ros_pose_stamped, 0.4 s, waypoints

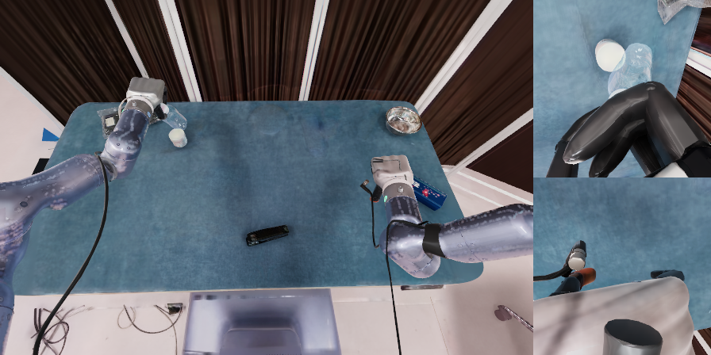R 439 -319 130, 7 -1 -100, 97 -21 7, 73, tips 1 82 133, -7 142 150, -15 76 83, -32 81 78, -49 78 72. L 678 285 186, 26 -18 -95, 97 5 26, 31, tips 6 92 119, 25 121 143, 24 81 83, 41 86 74, 58 82 68. Camera 146 -1 725, 48 -2 -88, -3 -100 1
right_pose: {position: {x: 0.4393, y: -0.3189, z: 0.1303}, orientation: {x: 0.779, y: 0.626, z: 0.025, w: 0.024}}
right_gripper: {position: 0.0726}
right_thumb: {thumb_x: 0.0006, thumb_y: 0.0822, thumb_z: 0.1329}
right_index: {index_x: -0.0069, index_y: 0.1422, index_z: 0.1502}
right_middle: {middle_x: -0.0149, middle_y: 0.0758, middle_z: 0.0830}
right_ring: {ring_x: -0.0319, ring_y: 0.0810, ring_z: 0.0777}
right_little: {little_x: -0.0487, little_y: 0.0782, little_z: 0.0721}
left_pose: {position: {x: 0.6780, y: 0.2851, z: 0.1858}, orientation: {x: 0.689, y: 0.707, z: 0.026, w: 0.159}}
left_gripper: {position: 0.0309}
left_thumb: {thumb_x: 0.0058, thumb_y: 0.0921, thumb_z: 0.1190}
left_index: {index_x: 0.0247, index_y: 0.1209, index_z: 0.1428}
left_middle: {middle_x: 0.0244, middle_y: 0.0812, middle_z: 0.0830}
left_ring: {ring_x: 0.0406, ring_y: 0.0860, ring_z: 0.0739}
left_little: {little_x: 0.0582, little_y: 0.0819, little_z: 0.0680}

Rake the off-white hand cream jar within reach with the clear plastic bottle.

right_pose: {position: {x: 0.4392, y: -0.3189, z: 0.1302}, orientation: {x: 0.779, y: 0.626, z: 0.024, w: 0.024}}
right_gripper: {position: 0.0788}
right_thumb: {thumb_x: 0.0006, thumb_y: 0.0828, thumb_z: 0.1324}
right_index: {index_x: -0.0070, index_y: 0.1418, index_z: 0.1502}
left_pose: {position: {x: 0.6499, y: 0.2945, z: 0.1779}, orientation: {x: 0.683, y: 0.720, z: -0.012, w: 0.125}}
left_gripper: {position: 0.0000}
left_thumb: {thumb_x: 0.0058, thumb_y: 0.0921, thumb_z: 0.1191}
left_index: {index_x: 0.0247, index_y: 0.1208, index_z: 0.1427}
